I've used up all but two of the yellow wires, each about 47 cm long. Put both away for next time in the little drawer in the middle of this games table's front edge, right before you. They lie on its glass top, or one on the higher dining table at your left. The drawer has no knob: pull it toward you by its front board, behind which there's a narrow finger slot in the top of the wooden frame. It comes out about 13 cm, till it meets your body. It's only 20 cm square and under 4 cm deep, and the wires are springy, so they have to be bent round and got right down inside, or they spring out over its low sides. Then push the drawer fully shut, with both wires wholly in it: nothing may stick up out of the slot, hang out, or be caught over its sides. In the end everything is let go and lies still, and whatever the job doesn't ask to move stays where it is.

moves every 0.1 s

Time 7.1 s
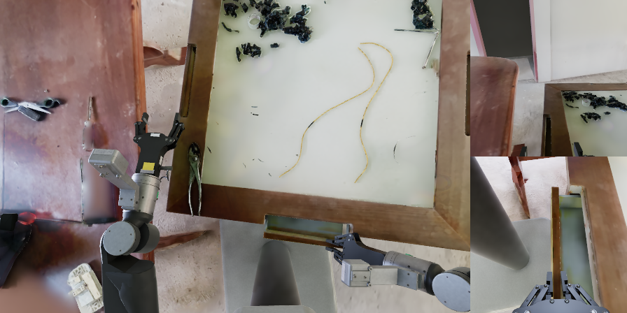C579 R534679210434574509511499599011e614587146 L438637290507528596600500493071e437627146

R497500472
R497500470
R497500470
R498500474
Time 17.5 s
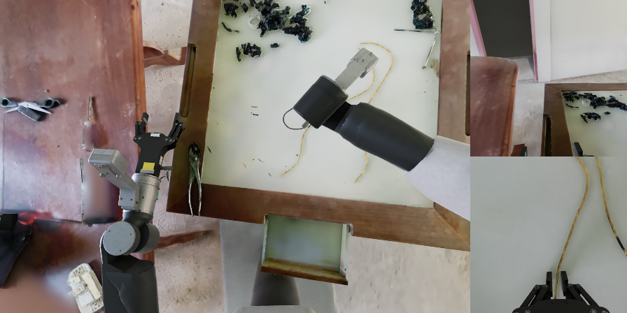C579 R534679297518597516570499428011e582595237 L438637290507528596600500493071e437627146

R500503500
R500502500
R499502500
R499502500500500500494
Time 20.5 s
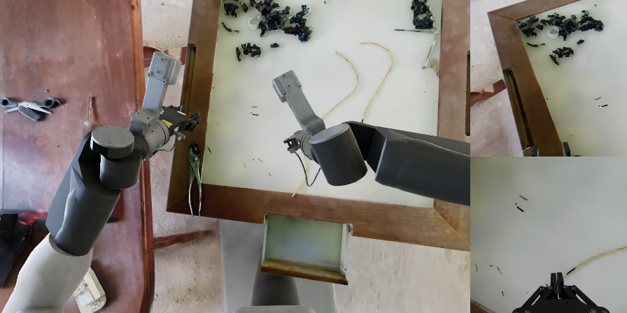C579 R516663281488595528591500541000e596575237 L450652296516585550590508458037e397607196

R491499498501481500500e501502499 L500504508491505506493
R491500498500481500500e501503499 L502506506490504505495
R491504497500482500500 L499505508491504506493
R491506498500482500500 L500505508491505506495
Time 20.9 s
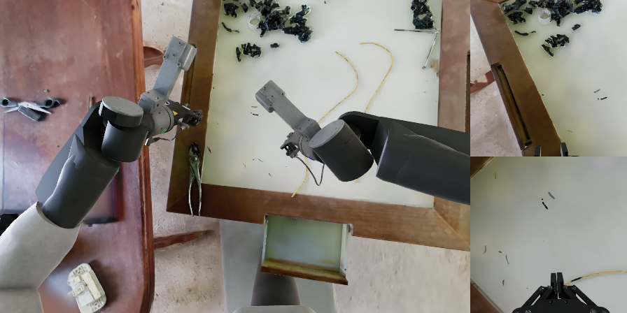C579 R511664279479595523574500567000e596576237 L452655298513593535586507450029e396593211

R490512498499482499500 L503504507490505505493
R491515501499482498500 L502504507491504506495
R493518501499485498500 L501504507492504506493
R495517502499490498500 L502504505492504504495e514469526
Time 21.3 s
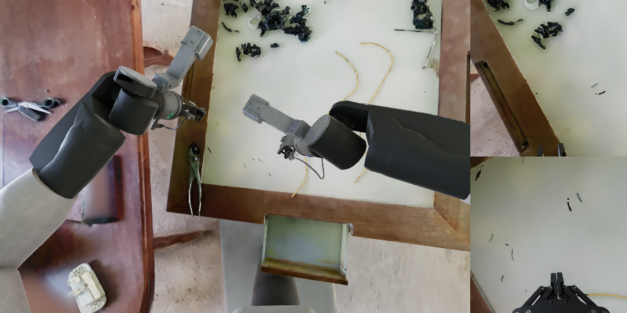C579 R508670278476596516558500582000e592576240 L453658299510597523583505444022e399581222

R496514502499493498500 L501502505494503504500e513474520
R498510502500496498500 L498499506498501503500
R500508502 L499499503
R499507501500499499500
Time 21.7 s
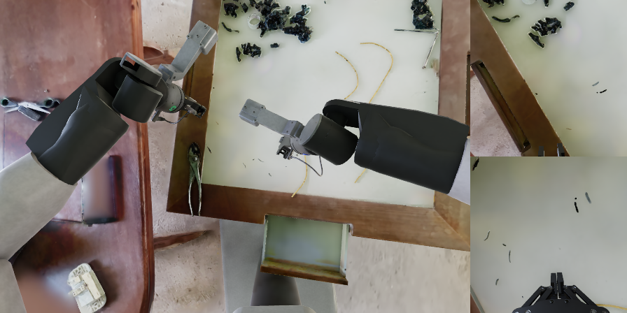C579 R507675279478596514552500585000e589577241 L453658300507598517581505442020e402574227

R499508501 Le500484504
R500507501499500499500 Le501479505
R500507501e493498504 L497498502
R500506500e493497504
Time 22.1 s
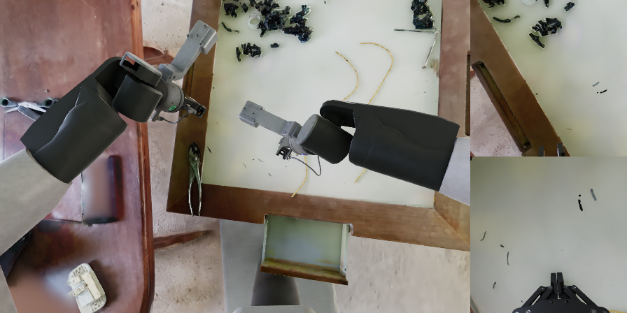C579 R507679278479597513552500586000e587577242 L453658300507598517581505442020e402570228

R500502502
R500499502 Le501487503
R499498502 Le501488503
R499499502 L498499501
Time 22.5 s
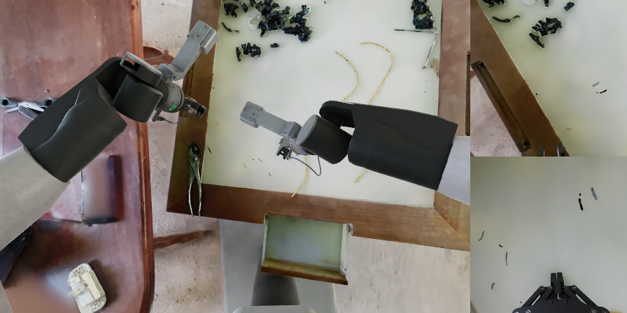C579 R507679278479597513552500586000e586577243 L453658300507598517581505442020e403568228

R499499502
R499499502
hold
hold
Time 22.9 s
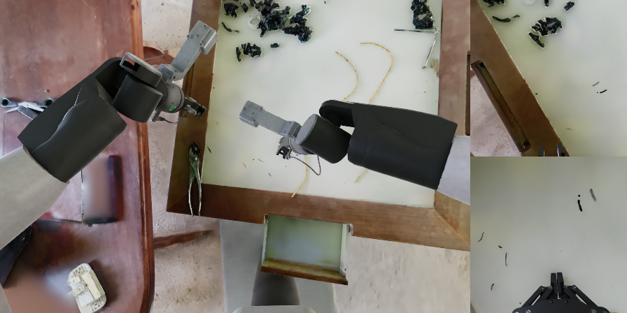C579 R507679279479597513552500586000e586576243 L453658300507598517581505442020e403568229

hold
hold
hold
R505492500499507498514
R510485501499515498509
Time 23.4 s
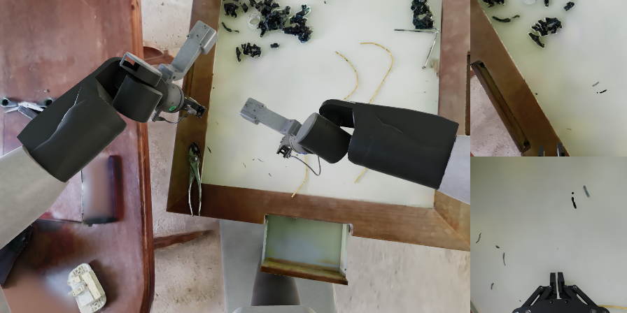C579 R508677279481597514558500581006e587576242 L453658300507598517581504442020e403568229

R510482500499517499515
R512484498498517498507
R511489494498517497508
R511494490498516497500
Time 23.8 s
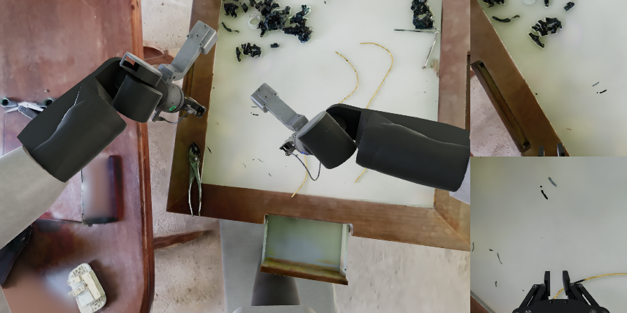C579 R513671279488598516575499566017e590577241 L453658300507598517581504442020e403568229

R511499484497516497500
R512501483496516497500
R507501488497509498500
R506501491498508498500
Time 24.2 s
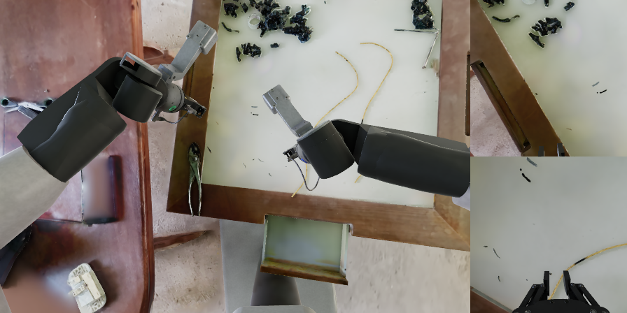C579 R517671273495599513588498548019e591577240 L453658300507598517581504442020e403568229

R507501490498511497500
R507502489498510497500
R503501493499505499500
R503502495498508500500
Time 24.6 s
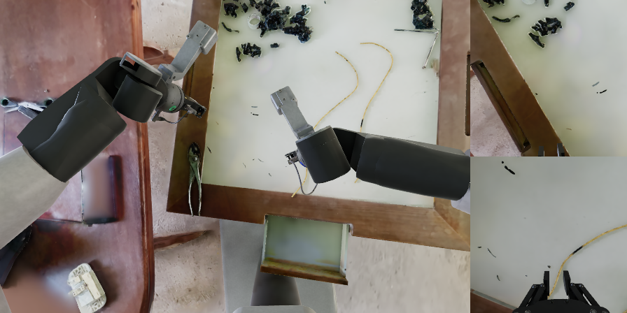C579 R519671271499599511592497538019e591578240 L453658300507598517581504442020e403568229

R506502495496514500500
R505502498497510499500
R504502501497510500500
R504503501496514501500
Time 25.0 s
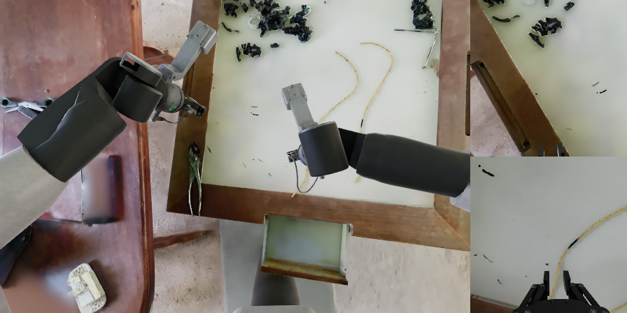C579 R520672270500600506598499520019e591580239 L453658300507598517581504442020e403568229

R506504502495517501500
R506504502495518501500e503539482
R502505497496511501500
R500505495497504501500
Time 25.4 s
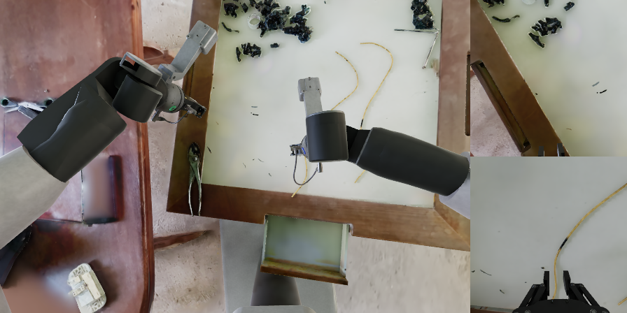C579 R522673270500600501600500502019e592588235 L453658300507598517581504442020e403568229

R500502498
hold
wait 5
R500503500
R500506500
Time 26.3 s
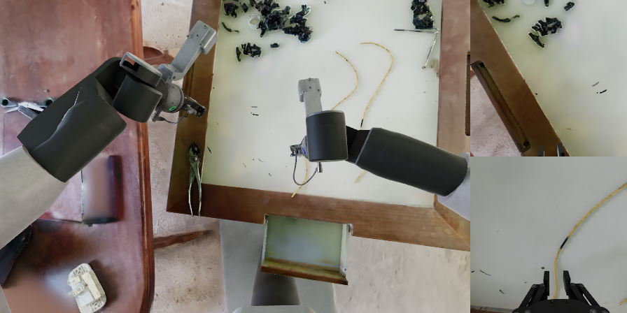C579 R522674270500600500600500501019e592589235 L453658300507598517581504442020e403568229

R500508500
R501505500
R501505500
R500507500
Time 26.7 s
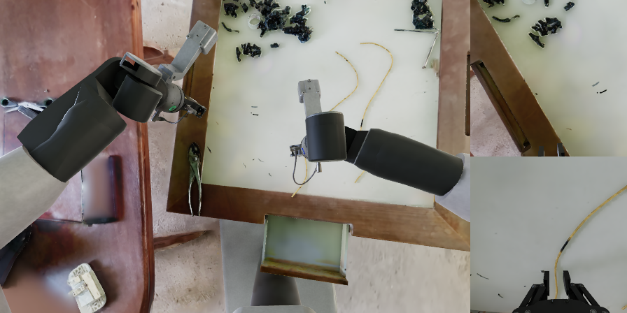C579 R522676270500600500600500501019e591590235 L453658300507598517581504442020e403568229

R500508500e498497503
R500506500e498497503
R501504502
R500504501
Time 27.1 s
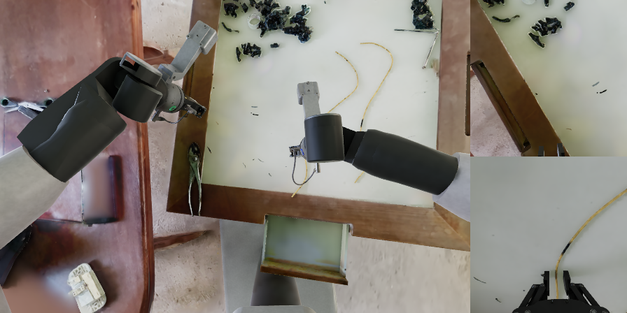C579 R522678270500600500600500502019e591590235 L453658300507598517581504442020e403568229

R501505500
R501505500
R501505501
R500500500
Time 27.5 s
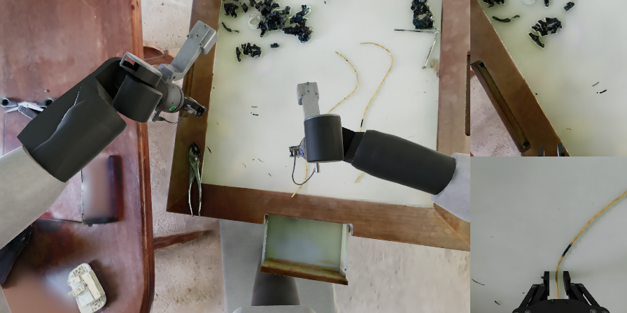C579 R522679270500600500600500502019e590590235 L453658300507598517581504442020e403568229

R500500500
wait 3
R500502500
R500502500500500500492
R500503500500500500492
R501503500500500500492
R500503500
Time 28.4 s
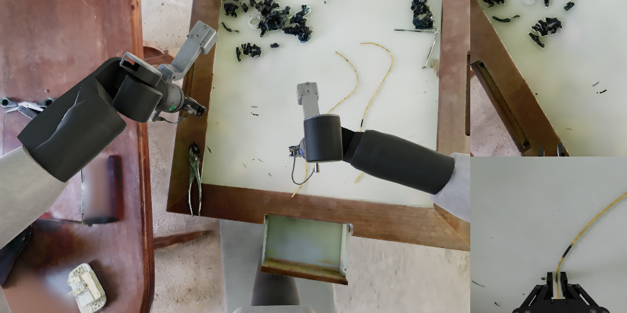C579 R522680270500600500600500501009e590590235 L453658300507598517581504442020e403568229

R500503499
R500503499
R500503499500500500493
R500503499500500500493
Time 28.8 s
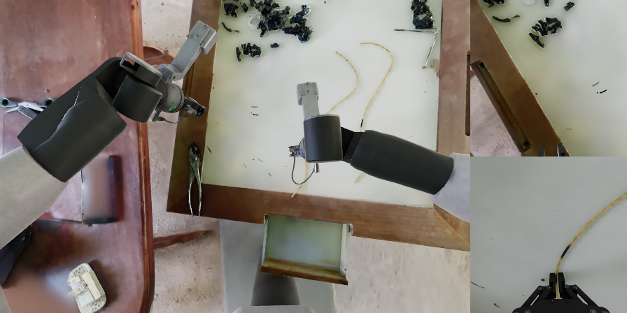C579 R522680270500600500600500501003e590590235 L453658300507598517582504442020e403568229

R500502499
R500502499
R500502499
R500502499
R500502499
R500502499
R500502499
R500502499
R500496495499494500498
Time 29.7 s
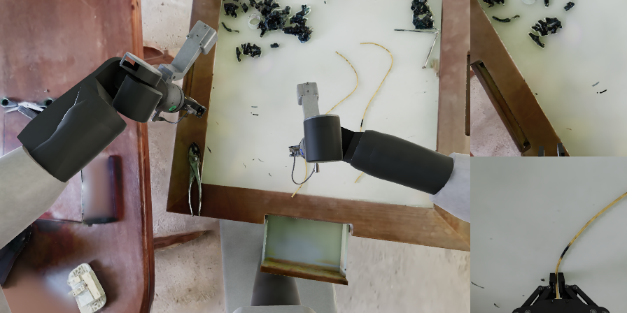C579 R522680270500600500600500503003e590590235 L453658300507598517582504442020e403568229

R500490491499489500498
R499491490500485500498
R498494491501482500498
R497497491501481500498
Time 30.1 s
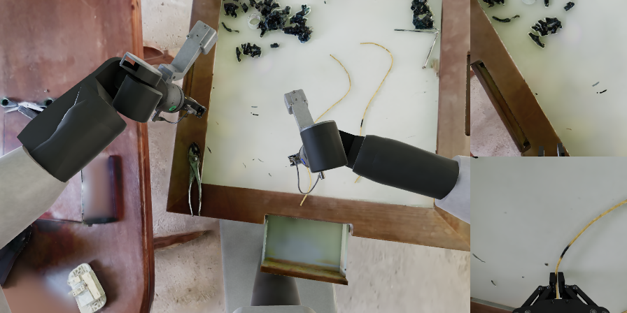C579 R521678266500600499598500522003e591588235 L453658300507598517582504442020e403568229

R497498491500481500498
R499498493500481500498
R500498495501481500498e500488505
R501499498501481500498e500487506
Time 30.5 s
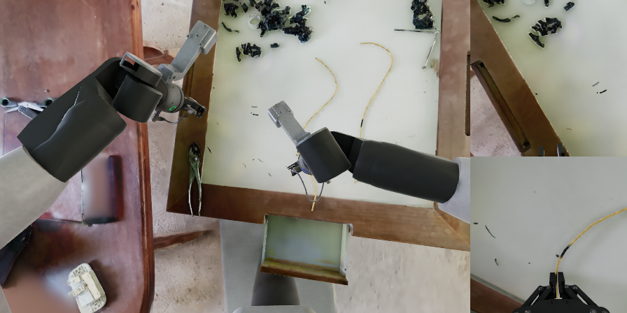C579 R520677263500600499586500551003e591586236 L453658300507598517582504442020e403568229

R503498501501480499498
R502498501500481500498
R501499500500481500498
R502499500500481500498
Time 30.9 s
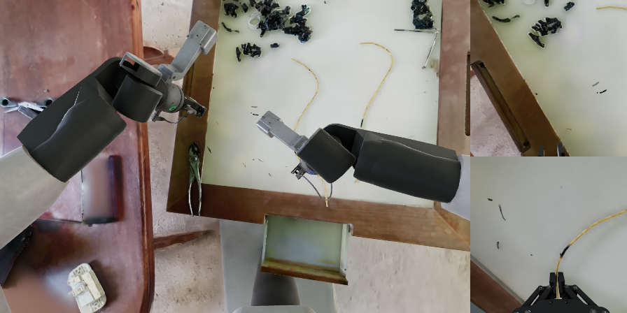C579 R521677263501600500568500573003e591584237 L453658300507598517582504442020e403568229

R501499498500481500498e499488505
R501500498500482500498e499483507
R503498501501481500498
R502498501500481500498
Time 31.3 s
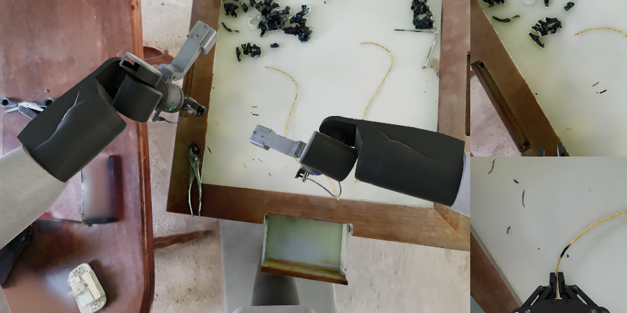C579 R521677262500600500549500587003e591580239 L453658300507598517582504442020e403568229

R503499498500481500498
R503498500501481499498e491467513
R502498500500481499498e487462515
R504496504502480499498
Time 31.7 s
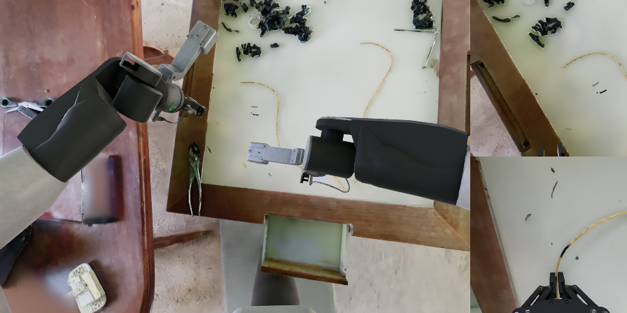C579 R522678261500600499523501597003e588570243 L453658300507598517582504442020e403568229

R504497503502480500498
R504499501500480499498
R504500503500480499498e487479507
R504501505501481499498
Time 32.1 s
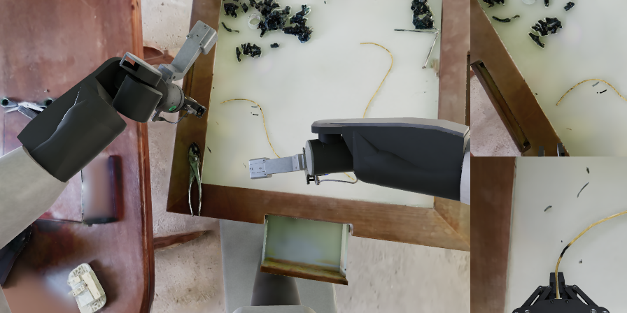C579 R522678261500600499494501600003e584562246 L453658300507598517582504442020e403568229

R506502505501481499498
R505503505501481500498
R506503505501481500498e500498500
R504501503500489499498e503503499
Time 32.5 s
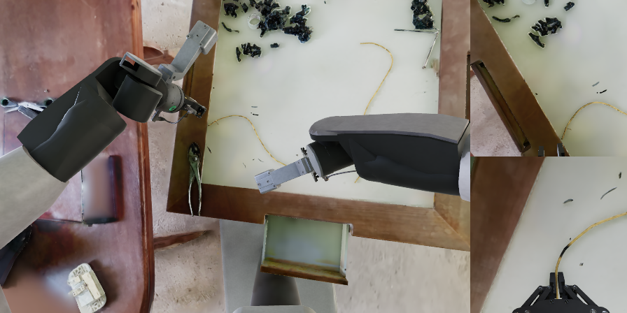C579 R524679263500600500465500594003e581558247 L453658300507598517582504442020e403568229

hold
hold
hold
hold
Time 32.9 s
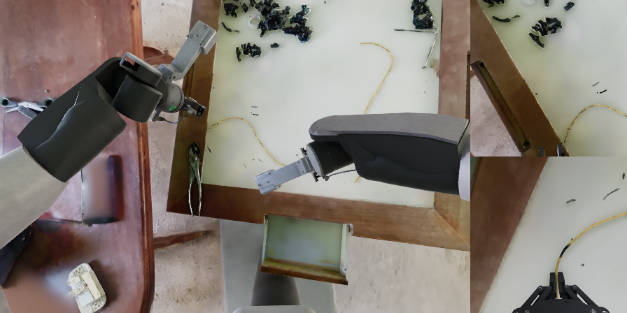C579 R524679263500600500465500594003e582559247 L453658300507598517582504442020e403568229

R501500507500505500498 L505504501499506501500
R501501512500510500498 L509507502498512502500
R500501515501513500498 L510508502498514502500
R500501514500513500498e506514497 L509507503499513503500e519481514
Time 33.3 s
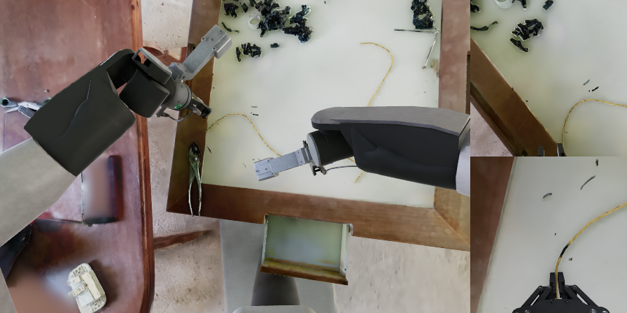C579 R525679267501600500478500597003e582561246 L457661301508599514571504430020e408565232

R500501514500512501498e506515497 L509508503498513503500e522480514
R500502514500513501498 L508507505498514504500
R500501508500508500517 L507507505499514504500
R499500503500502500517 L509508504499514503500
